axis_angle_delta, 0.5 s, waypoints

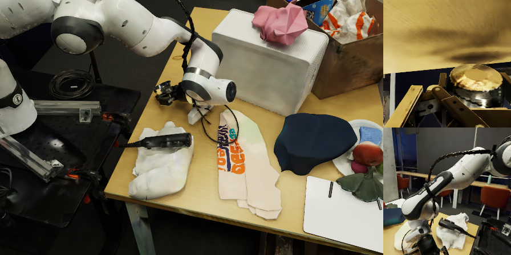R 418 329 29, -82 32 -48, -38 -93 3, 69. Camera 798 -571 866, -19 66 -73, 96 28 0

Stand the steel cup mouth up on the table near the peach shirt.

position: -0.3 0.6 -0.5; rotation: 0.72 -0.62 0.30 1.7; gripper: 2.9
